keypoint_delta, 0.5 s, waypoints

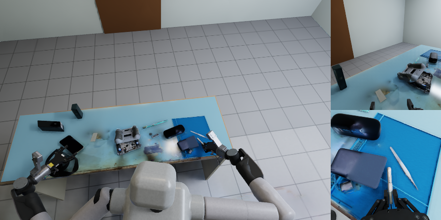R 280 1216 492, -45 71 54, 78 1 63, 10. L -522 1087 396, 54 27 79, 83 -1 -56, 70. Camera 1244, 2 85 53, 100 -2 0

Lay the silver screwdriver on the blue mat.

R534510503499500497482500487
